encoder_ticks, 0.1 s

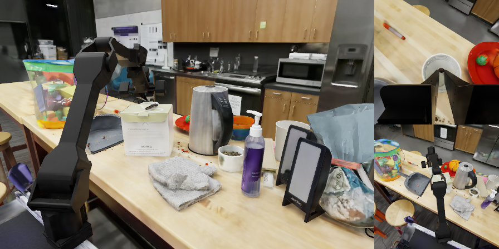R joints 29 134 120 -33 0 -3, 542 299 142, 60 33 -73, 52 -86 4, 6. Camera -163 -399 362, 78 54 -33, 57 -82 -1
2377,3570,3415,1670,2050,2012,6

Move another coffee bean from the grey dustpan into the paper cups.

2371,3645,3481,1691,2047,2056,0
